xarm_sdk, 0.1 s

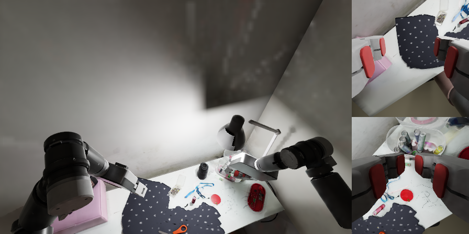R 458 -296 109, 35 7 -93, -40 -89 -22, 24. L 339 171 238, 20 -7 -98, -37 -93 -1, 104. Base. Camera 77 -1 905, 69 -2 -72, -1 -100 1
right.set_servo_cartesian([458.3, -295.9, 108.8, -166.9, -16.3, -28.0])
right.set_gripper_position(196)
left.set_servo_cartesian([338.8, 170.9, 238.0, -179.2, -12.0, -22.0])
left.set_gripper_position(836)
base.move(0.0, 0.0, 0.0)

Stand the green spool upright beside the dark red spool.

right.set_servo_cartesian([465.3, -301.0, 106.4, -166.7, -15.8, -29.9])
right.set_gripper_position(192)
left.set_servo_cartesian([338.9, 170.8, 238.1, -179.3, -12.1, -21.8])
left.set_gripper_position(848)
base.move(0.1, 0.1, 0.0)
